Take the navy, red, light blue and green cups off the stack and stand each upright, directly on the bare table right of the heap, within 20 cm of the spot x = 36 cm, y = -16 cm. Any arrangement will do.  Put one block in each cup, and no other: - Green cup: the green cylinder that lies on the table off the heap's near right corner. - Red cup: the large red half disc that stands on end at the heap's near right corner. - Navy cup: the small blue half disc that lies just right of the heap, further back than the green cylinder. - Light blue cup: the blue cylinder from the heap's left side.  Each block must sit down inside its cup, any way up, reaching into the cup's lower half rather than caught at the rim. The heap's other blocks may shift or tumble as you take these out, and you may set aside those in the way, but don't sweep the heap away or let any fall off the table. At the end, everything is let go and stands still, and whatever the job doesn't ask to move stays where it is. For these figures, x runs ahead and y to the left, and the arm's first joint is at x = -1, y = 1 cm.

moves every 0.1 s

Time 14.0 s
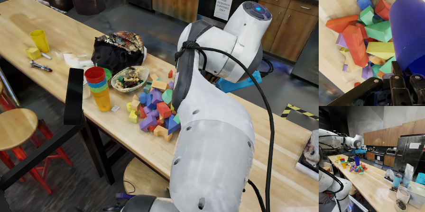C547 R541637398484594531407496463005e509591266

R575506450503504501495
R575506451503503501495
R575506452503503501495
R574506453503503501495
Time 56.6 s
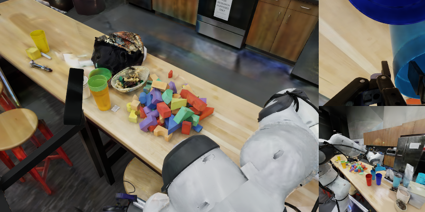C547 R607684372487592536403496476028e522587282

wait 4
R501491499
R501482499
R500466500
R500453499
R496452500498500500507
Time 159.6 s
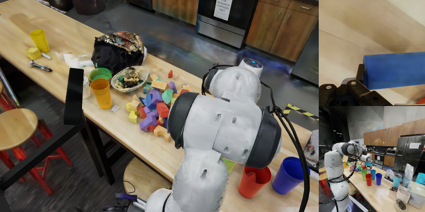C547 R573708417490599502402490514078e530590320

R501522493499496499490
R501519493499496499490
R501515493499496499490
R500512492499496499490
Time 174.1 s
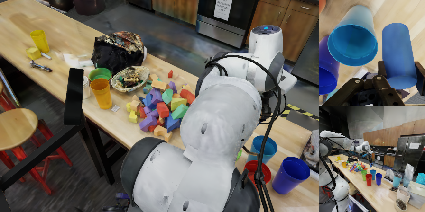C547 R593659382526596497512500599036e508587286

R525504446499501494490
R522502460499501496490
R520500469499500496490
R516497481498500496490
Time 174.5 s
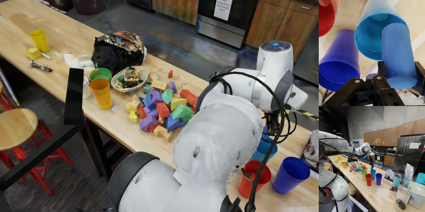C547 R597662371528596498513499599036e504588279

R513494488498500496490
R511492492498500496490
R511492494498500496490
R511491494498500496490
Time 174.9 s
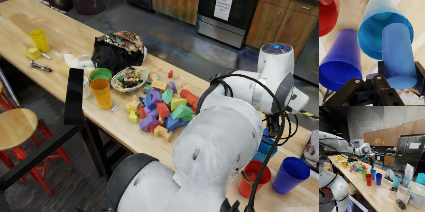C547 R597662370528596497512499599036e503589278

R510491493498500496490
R509492495498500497490
R506494497
R503496499
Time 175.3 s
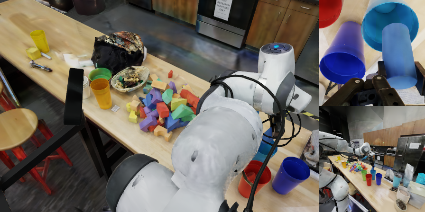C547 R599661368531595496512500599036e503589278

R502497500
R501498501
hold
hold
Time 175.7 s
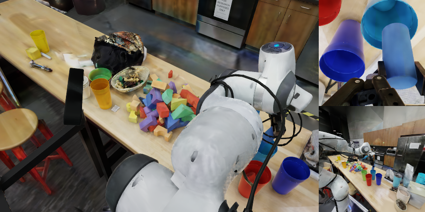C547 R600660369532595497512500599036e503589278

hold
hold
hold
hold
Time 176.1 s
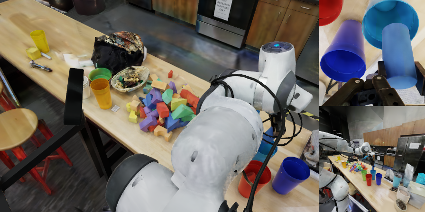C547 R600660368531595496512500599036e503589278

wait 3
R498508500
R496515499
R496526498
R496535498
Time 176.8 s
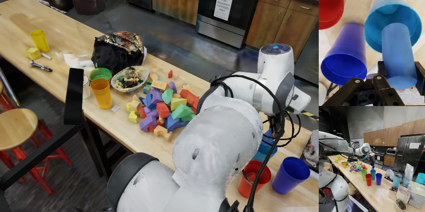C547 R599663368530595495512502599036e503589279

R497543499
R498545499
R499536499502502499490
R499531499502503499490
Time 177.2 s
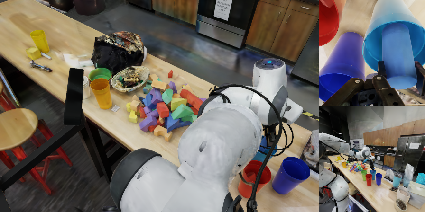C547 R598675368529595494510503599036e504588280

R500526500503503499490
R500523500503502498490
R500518500502502498490
R499516500502502498490
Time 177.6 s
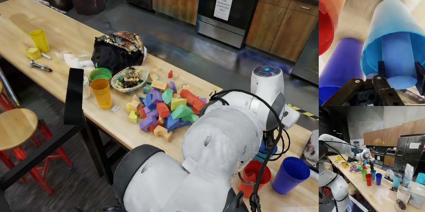C547 R599680368529595494510503599036e505588282

R499514500502502498490
R499514500503503498490
R499513500503503498490
R499513500503502498490
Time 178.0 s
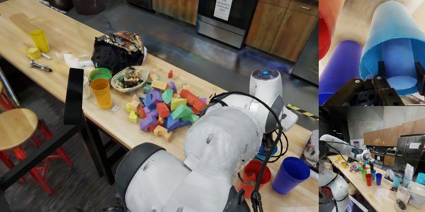C547 R599683368529595494511503599036e506587283

R499513500502502498490
R499514500502502499490
R499512500502503499490
R499509500502503498490
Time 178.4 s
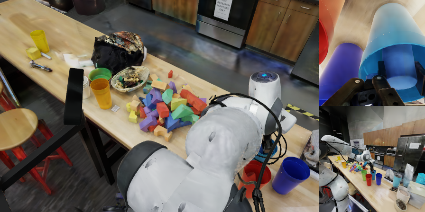C547 R599685368529595494511503599036e507587283

R500507500503503498490
R499505500503502498490
R499505500503502498490
R499505499502502498514
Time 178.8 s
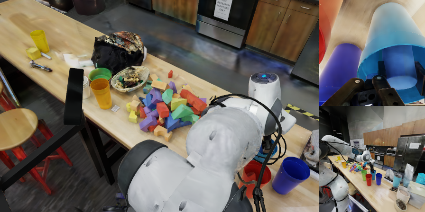C547 R599686368530595495511502599036e507587284

R498504499502502499510
R498502499501501499510
hold
R499498499
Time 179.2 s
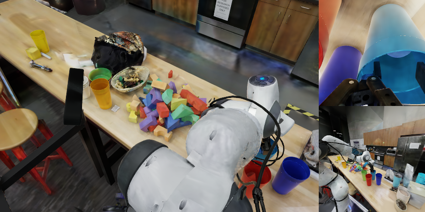C547 R599687368530595495513501599045e507587284

R499497499
R499497498
R499497498
R499498498
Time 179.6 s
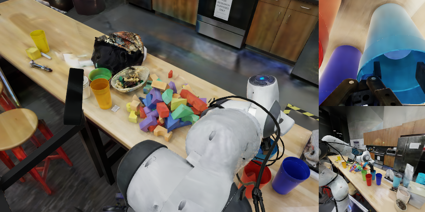C547 R599687368531595495513501599045e506587283

R499499498
hold
hold
hold
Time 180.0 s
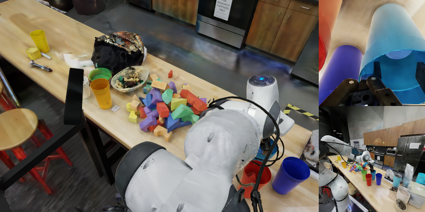C547 R598686368531595496513500599045e506587283

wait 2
R500492500
R500484500
R500470500
R500457501
R500445503500499501540
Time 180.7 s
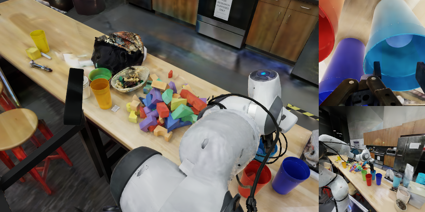C547 R599679367533594495514501599046e504588280

R498437504500499502540
R497439506501498503540
R495444508501498504526
R494454509501498505513
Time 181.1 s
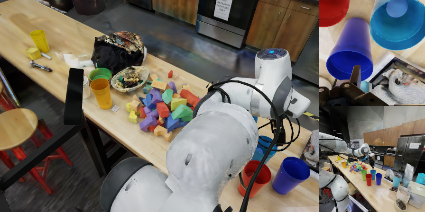C547 R600661365535594494515501599088e501590277

R493462510501498505500
R493472511501498505500
R493479512501497505500
R493488511501497506500
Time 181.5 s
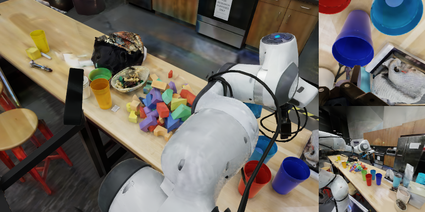C547 R600651365535593494515501599087e500590276

R493495511501497506500
R493499511501497506500
R494500511501497505500
R494501511501497505500
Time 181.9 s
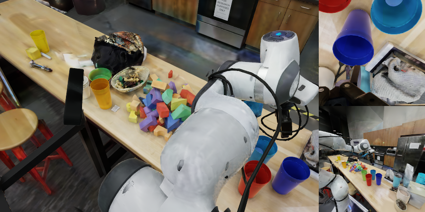C547 R600650365535594494515501599087e500590276

R494501511501497505500
R495500509501498505500
R499500507500499503500
R502501505
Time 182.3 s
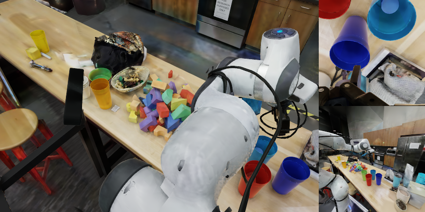C547 R598650367532595496513500599087e501590277

R503502503
R503503502
R502501500
hold
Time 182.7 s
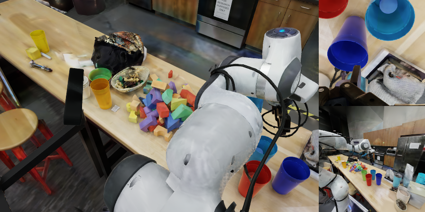C547 R599651368530595495513501599087e502589278

hold
R498499499
R498499499
R498500499
R499500499
R499500498
R499500498
R499500498
R499500498
R499500498
R499500498
R499500498
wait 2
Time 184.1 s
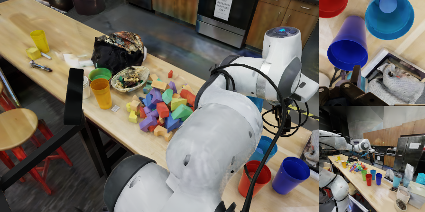C547 R599650368531595495513501599087e502589278

hold
hold
hold
hold
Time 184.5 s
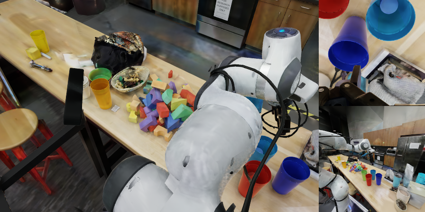C547 R598651368531595495513501599087e502589277

hold
hold
hold
hold
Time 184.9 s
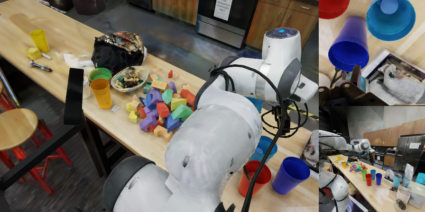C547 R598651368531595495513501599087e502589277

done
